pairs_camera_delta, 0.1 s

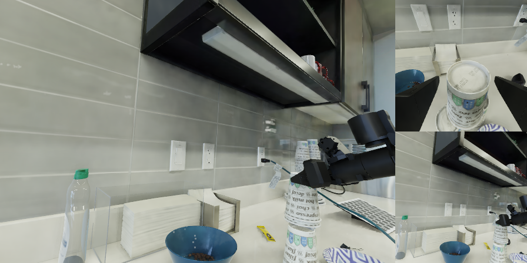R 292 130 520, -49 39 78, 86 9 50, 86. Camera 298, 6 -99 8

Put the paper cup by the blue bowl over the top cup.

position x=+6 y=-8 z=-9 rotation rx=-0.1 ry=+0.0 rz=+0.0 grip=-1
